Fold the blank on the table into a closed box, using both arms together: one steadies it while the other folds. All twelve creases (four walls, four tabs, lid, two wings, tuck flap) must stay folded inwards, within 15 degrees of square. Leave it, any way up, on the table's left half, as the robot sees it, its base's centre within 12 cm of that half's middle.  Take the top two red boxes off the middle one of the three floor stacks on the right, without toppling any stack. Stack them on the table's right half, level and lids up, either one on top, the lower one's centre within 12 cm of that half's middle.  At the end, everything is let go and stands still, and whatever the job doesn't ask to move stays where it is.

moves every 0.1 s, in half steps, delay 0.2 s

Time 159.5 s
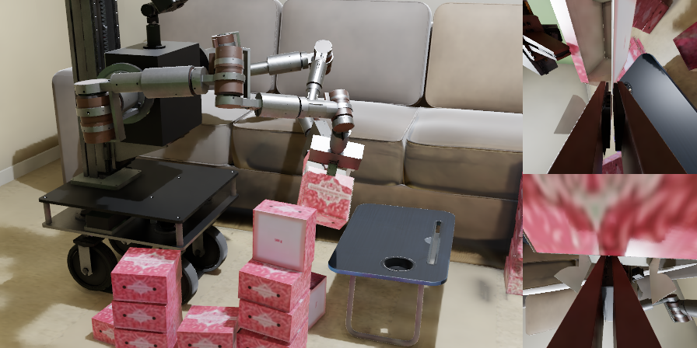C520 R554654691500567574403483515000e482581616 L554663714525543413477589538003e559590839

R502446453
R503442444
R504440441
R505464466
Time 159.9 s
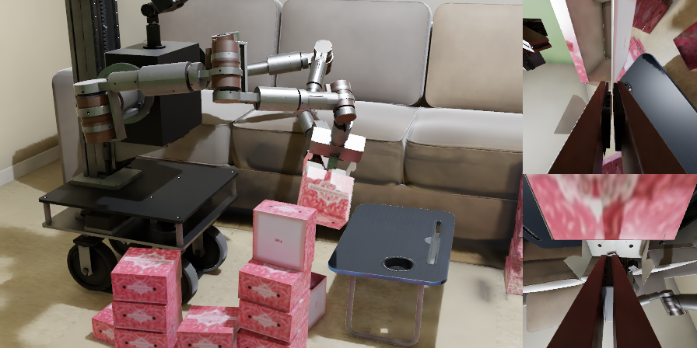C520 R554644683499567574403482515000e480577613 L554663714525543413477589538003e559590839

R504490492
hold
hold
hold
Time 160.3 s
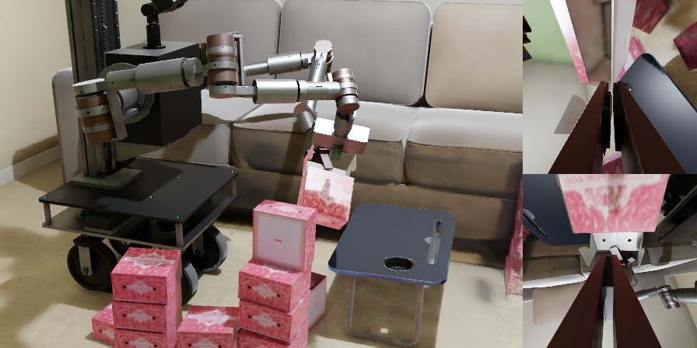C520 R555638678501567574403483516000e479574611 L554663714525543413477589538003e559590839

L509502507502496499498
L517506517501490497498
L519508519501488497498
L518510519503490497498
L516506520503490497498
L516506520501490497498
